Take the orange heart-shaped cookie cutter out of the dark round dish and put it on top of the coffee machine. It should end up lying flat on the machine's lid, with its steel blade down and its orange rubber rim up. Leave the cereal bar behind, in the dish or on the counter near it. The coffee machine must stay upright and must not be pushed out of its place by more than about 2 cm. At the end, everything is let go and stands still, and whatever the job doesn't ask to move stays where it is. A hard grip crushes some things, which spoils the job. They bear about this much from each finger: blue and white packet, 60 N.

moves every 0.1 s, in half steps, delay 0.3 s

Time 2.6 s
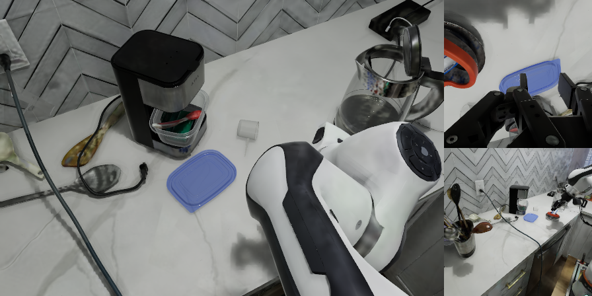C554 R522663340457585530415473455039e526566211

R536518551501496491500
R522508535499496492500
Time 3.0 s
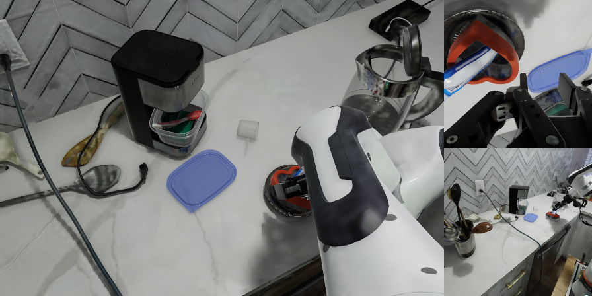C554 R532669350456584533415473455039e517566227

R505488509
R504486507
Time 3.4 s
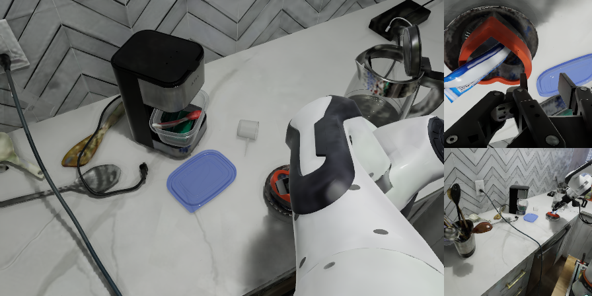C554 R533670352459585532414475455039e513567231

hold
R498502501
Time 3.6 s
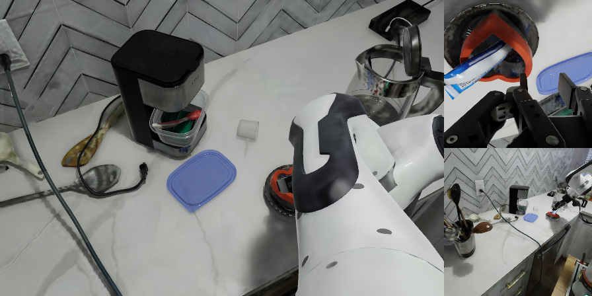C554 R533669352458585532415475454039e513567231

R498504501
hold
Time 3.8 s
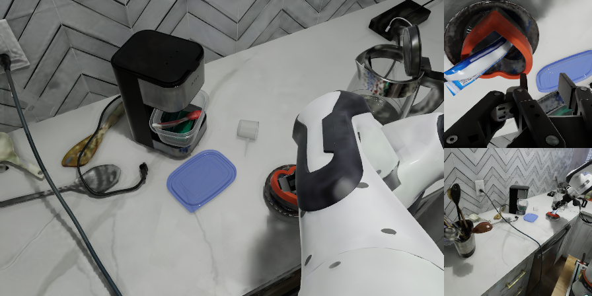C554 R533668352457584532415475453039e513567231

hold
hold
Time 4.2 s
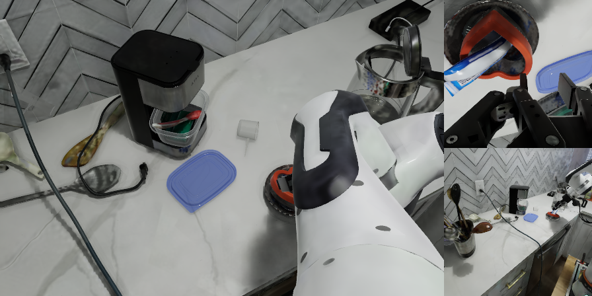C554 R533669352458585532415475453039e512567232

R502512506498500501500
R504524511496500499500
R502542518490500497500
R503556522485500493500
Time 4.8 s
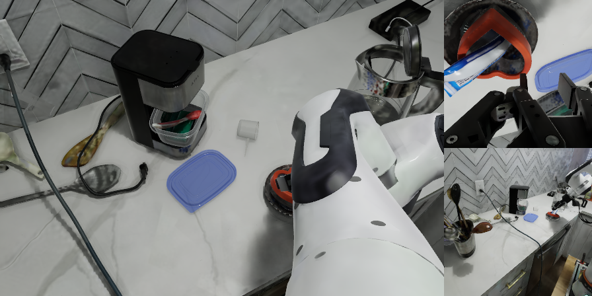C554 R532670353456584532416473453039e509568235

R494560519494500494500
R494552515
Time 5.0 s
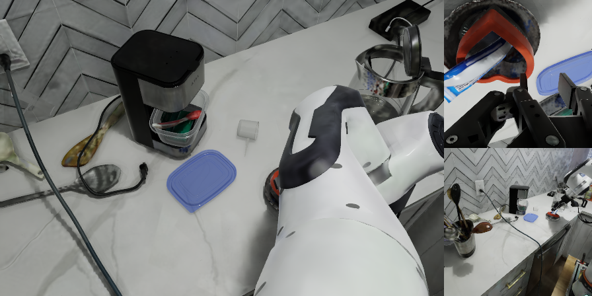C554 R531673355457585529415473454039e505569240

R498538511
R499528509
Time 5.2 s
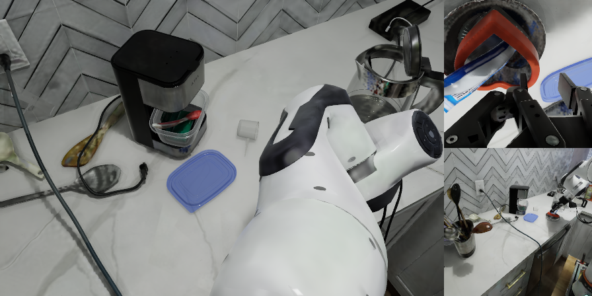C554 R530678356458587528415474454039e502571244

R502516506
R506510504
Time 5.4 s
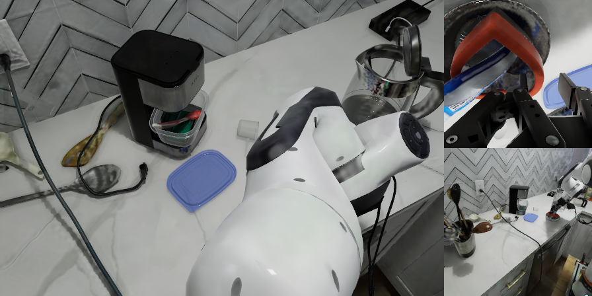C554 R529681357459587527415474455039e499573247

R506504504500502500488
R505504502500502500488
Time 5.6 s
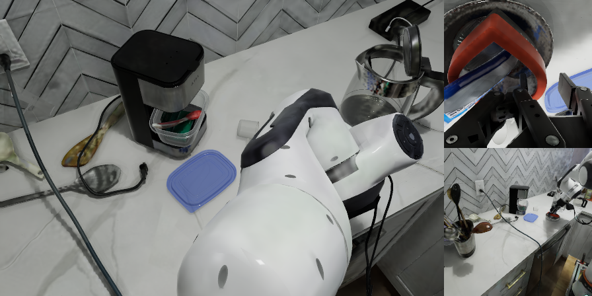C554 R529683357459587526415474455039e498573248

R505504502500502500464
R504504501500502500473
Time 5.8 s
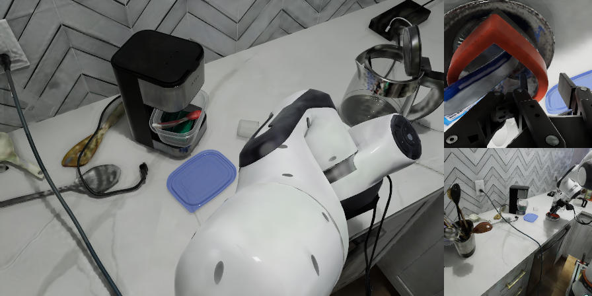C554 R529683358459587526415474455036e498574248

R504502501500502500474
R504502501500500500484
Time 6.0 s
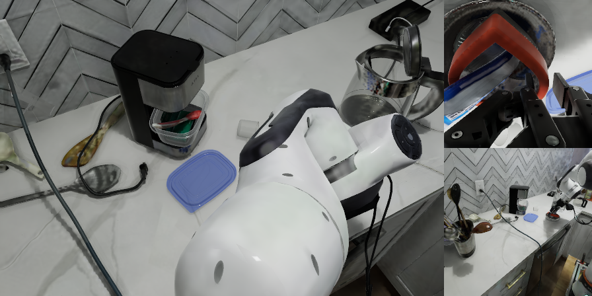C554 R529683358459587526415474455026e498574248

R503500501500500500487
R502498499500500500488
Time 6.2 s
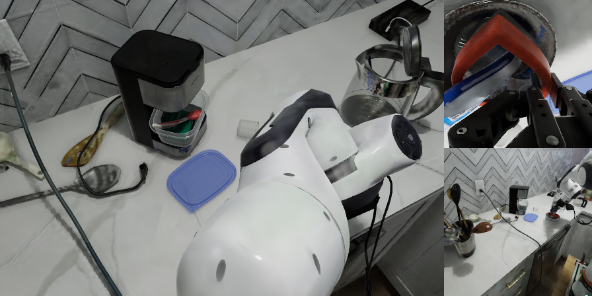C554 R529684358459587526415474455013e499574249

R500486500500500500488
R499476498
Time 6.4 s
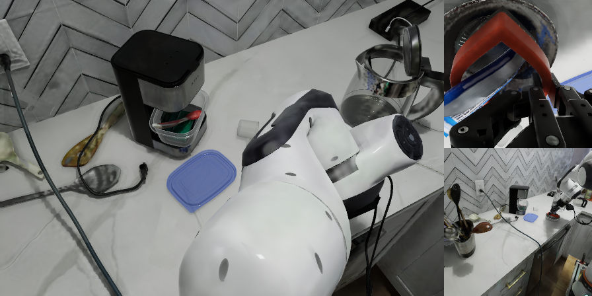C554 R529684358459587527415474455013e499574249

R499456498
R499438496
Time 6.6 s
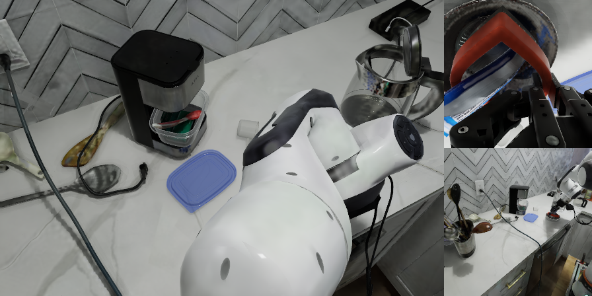C554 R529683358459587527415474455013e499574249

R499416492
R496400489
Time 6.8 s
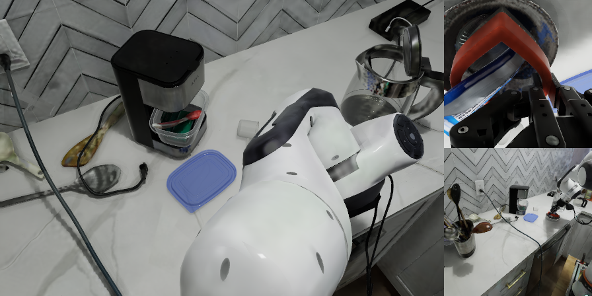C554 R530682359459587527415474454013e499573248

R491388486
R488382483
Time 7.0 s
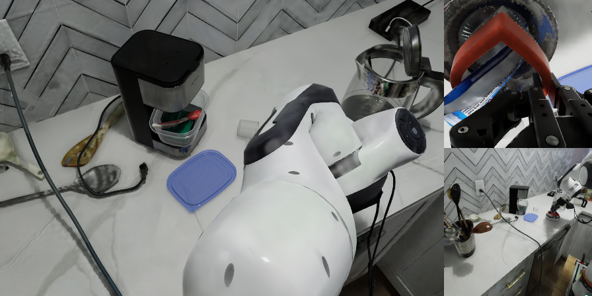C554 R530678360460588527415476454013e501572247

R487388481496500506490
R488396479496500506490
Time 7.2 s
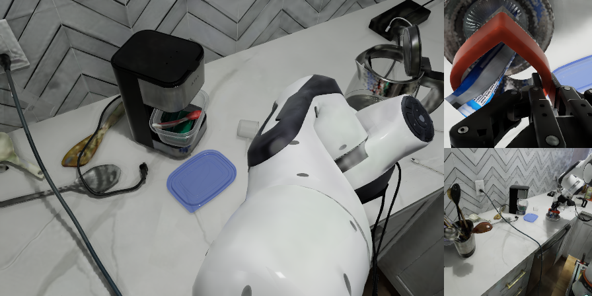C554 R531671360461588528414477454013e503571243

R488414479495500504490
R490428478495500504490
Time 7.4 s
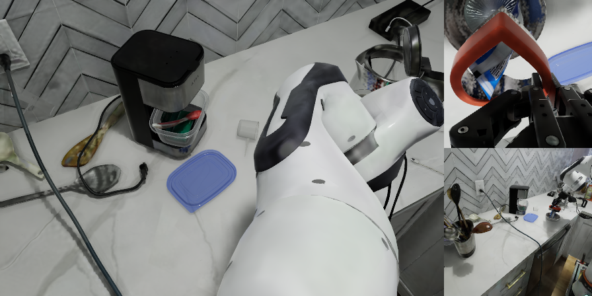C554 R531663361461588529414477454013e506569239

R488454479493500504490
R489476480492500503490
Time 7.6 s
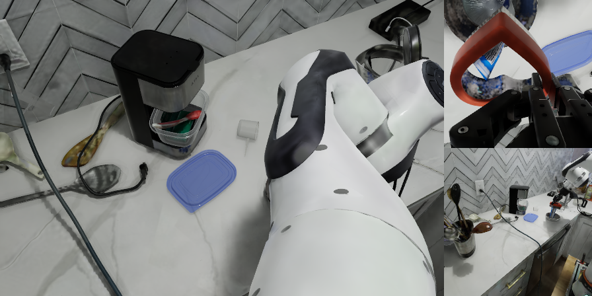C554 R531656360460587529414476454013e509567235

R492492482492500501490
R492500482492500501490
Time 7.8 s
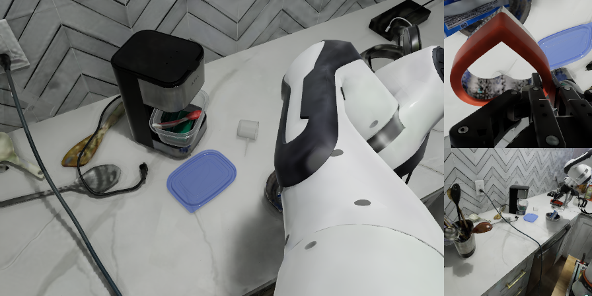C554 R531651360460587529415476454013e511567233

R492502484492500501490
R492502484494500500490
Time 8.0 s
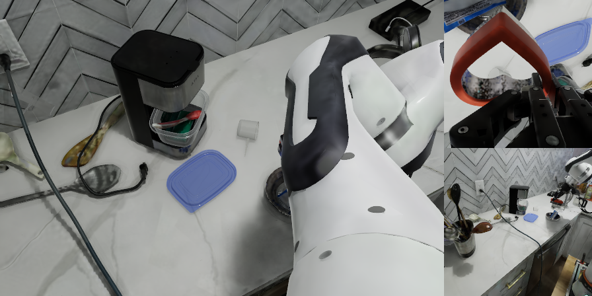C554 R530650360459586529415475454013e512567232

R495500487
R497498491
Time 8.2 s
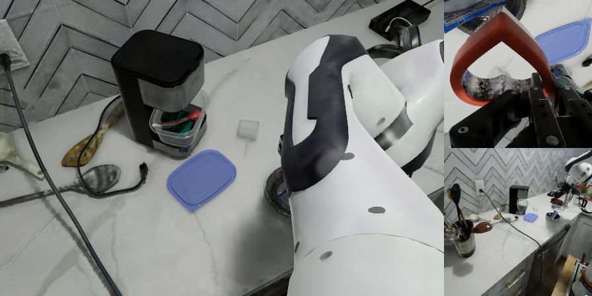C554 R530650360459587529415475454013e512567232

R497498492
R498500494
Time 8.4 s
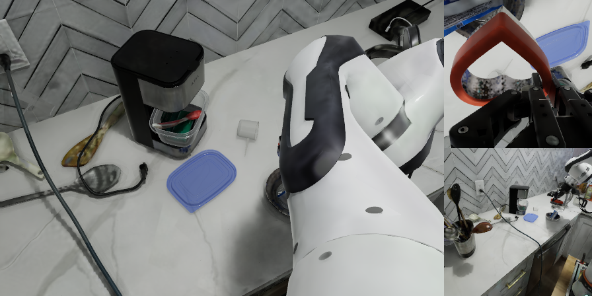C554 R530650359460587527415475454013e512567231

R499502496
R497504497
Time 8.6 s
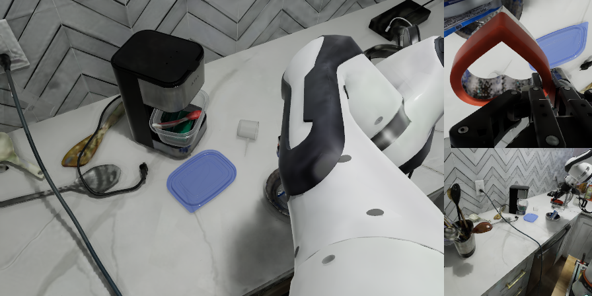C554 R530650358460587527415474455013e513566231

R497504499
hold
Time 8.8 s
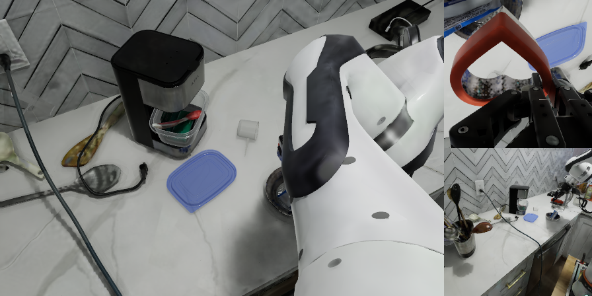C554 R530649358459587527415474455013e513566230

hold
hold
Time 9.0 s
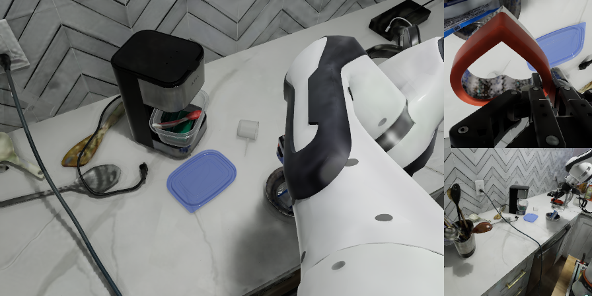C554 R529650358459587527415474455013e513566230

R501500504
R503500503
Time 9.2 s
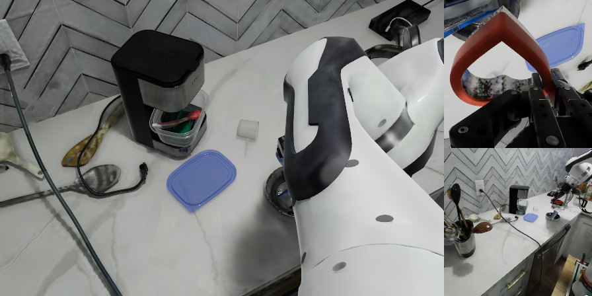C554 R529650358459587527415474455013e514566230

R503500503
R503500503
R503500503
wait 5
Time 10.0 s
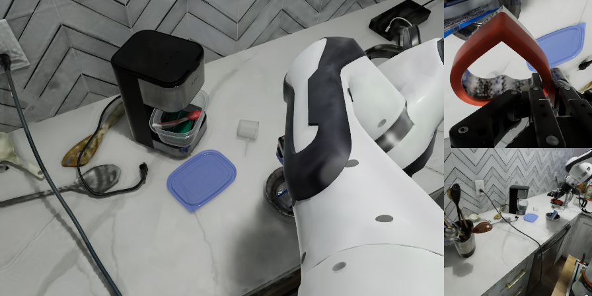C554 R529650358459587527415474455013e514566230

R488484508
R477466514
R458436527501500496490
R445412536502502493490
R423392547503502490490
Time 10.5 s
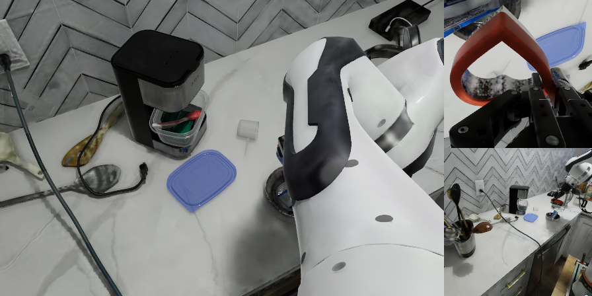C554 R529649358459587527415474454013e514566230

R409384555505502490490
R395388563504500488490
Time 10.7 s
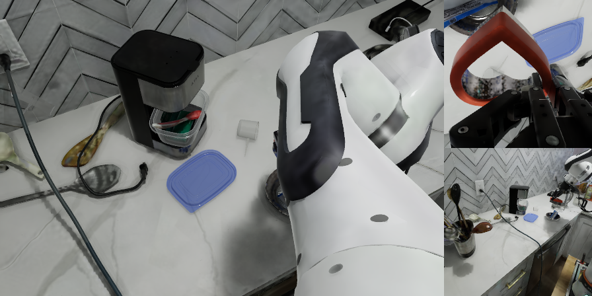C554 R525644360460588528414476454013e514566229

R389398570504500486490
R382418576503502484490
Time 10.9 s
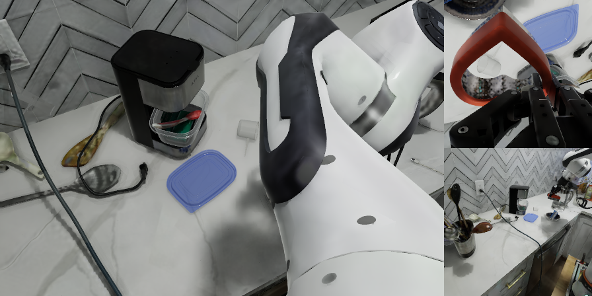C554 R519636364462588529414478454013e514566229

R378438582500502481490
R374464588499502479490
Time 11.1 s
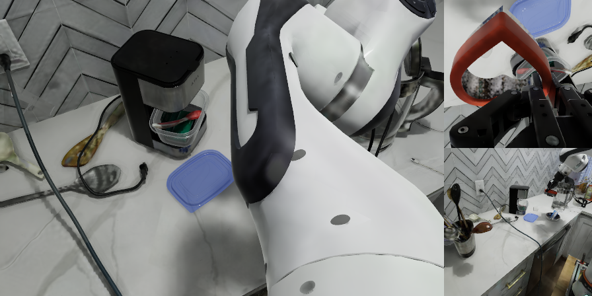C554 R510627369463587532414481453013e512566229

R367480594499502477490
R362498598499502477490
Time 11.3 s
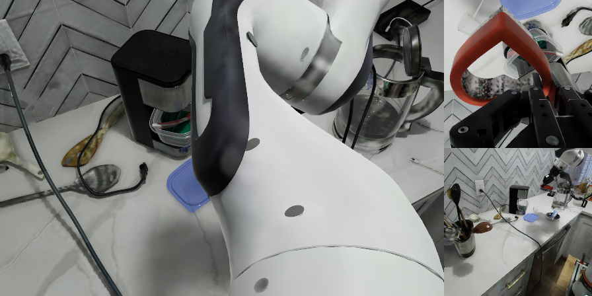C554 R500620374465587535413484453013e508567232

R357510602499502479490
R363520600499502484490
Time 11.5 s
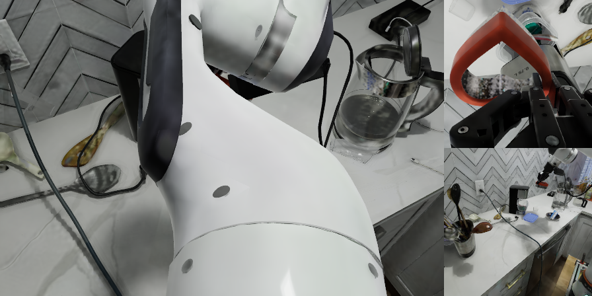C554 R491617380470588536413489453013e502568236

R369526598498502488490
R390528586495502491490
